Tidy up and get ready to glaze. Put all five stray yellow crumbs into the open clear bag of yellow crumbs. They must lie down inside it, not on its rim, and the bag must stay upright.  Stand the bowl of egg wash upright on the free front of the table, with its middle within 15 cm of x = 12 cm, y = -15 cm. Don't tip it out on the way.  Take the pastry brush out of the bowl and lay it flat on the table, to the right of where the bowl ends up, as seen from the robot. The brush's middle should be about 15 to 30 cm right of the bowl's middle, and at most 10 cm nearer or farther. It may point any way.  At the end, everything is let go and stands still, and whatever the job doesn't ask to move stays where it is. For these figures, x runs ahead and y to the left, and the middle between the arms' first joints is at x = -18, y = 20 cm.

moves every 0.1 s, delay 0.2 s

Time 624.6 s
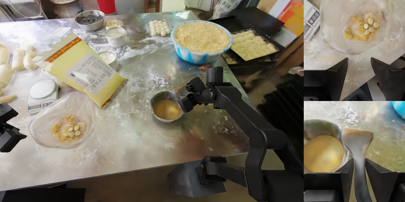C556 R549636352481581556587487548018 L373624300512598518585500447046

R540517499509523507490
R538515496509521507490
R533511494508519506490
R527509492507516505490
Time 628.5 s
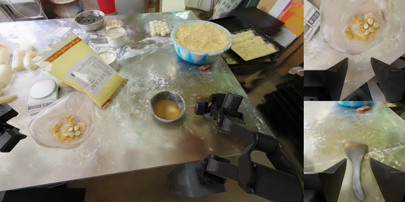C556 R576649350505565576600499494046 L373624300512598518585500447046

R498473493
R498470489
R497469487
R496471485
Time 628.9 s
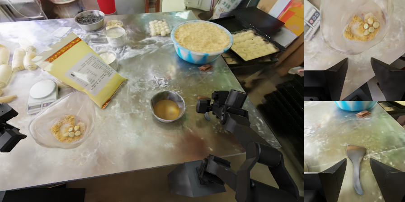C556 R575640347505565576600500494046 L373624300512598518585500447046

R496476486
R498486491
R499494496
hold
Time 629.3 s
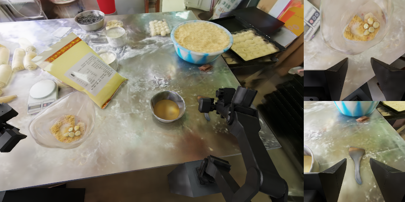C556 R574631343505565576600500494046 L373624300512598518585500447046

hold
hold
hold
hold
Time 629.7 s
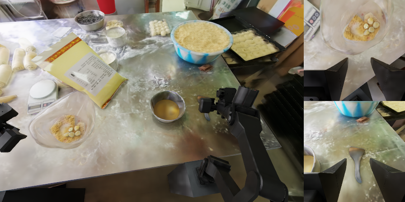C556 R574630342505565576600500494046 L373624300512598518585500447046

hold
hold
hold
hold
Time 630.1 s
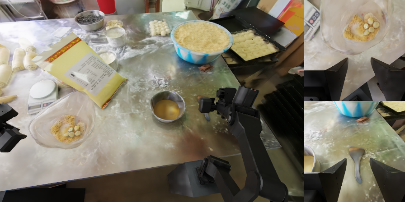C556 R574630342505565576600499494046 L373624300512598518585500447046

hold
hold
hold
hold
